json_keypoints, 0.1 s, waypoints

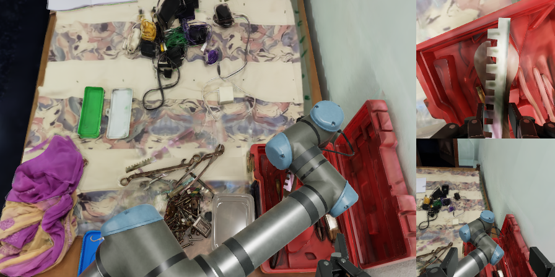R 256 -225 727, 81 -18 -56, -14 -98 11, 88. L 558 -290 125, -7 3 -100, -32 -95 -1, 34. Camera 195 -25 1153, 42 -1 -91, -1 -100 0
{"right": {"points": [158.4, -203.5, 793.8, 263.3, -172.4, 720.8, 247.9, -278.2, 732.9]}, "left": {"points": [566.4, -294.1, 244.4, 549.3, -316.1, 124.6, 566.4, -264.9, 124.9]}}

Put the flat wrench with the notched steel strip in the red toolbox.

{"left": {"points": [546.0, -362.0, 234.4, 535.8, -370.2, 114.7, 538.2, -350.2, 114.8]}}
